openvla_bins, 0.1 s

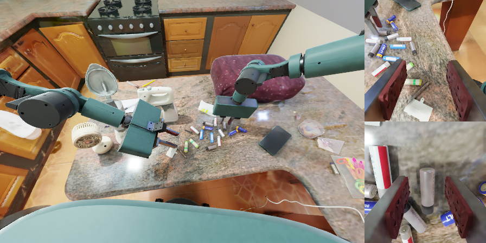R 207 1 591, -1 54 84, 99 10 -5, 29. L -28 58 398, 81 38 44, -9 83 -55, 34. Base. Head 5 57. Camera 523, 1 -55 -83

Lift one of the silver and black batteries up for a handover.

127 129 130 128 128 128 84 128 128 128 128 128 128 97 128 128 128 128 128
